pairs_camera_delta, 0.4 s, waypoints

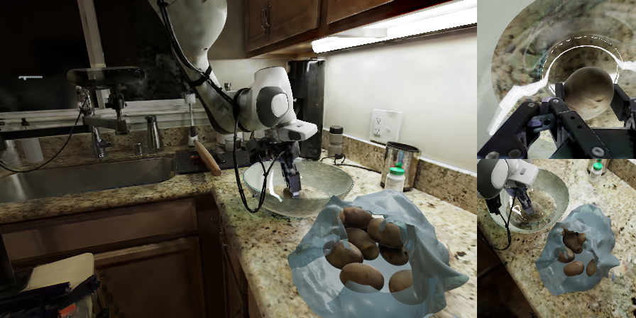R 157 101 693, 24 92 30, -3 -30 95, 51. Camera 361, -3 -95 -31

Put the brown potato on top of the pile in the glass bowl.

position x=-1 y=+2 z=-1 rotation rx=+0.0 ry=-0.1 rz=+0.2 grip=+27
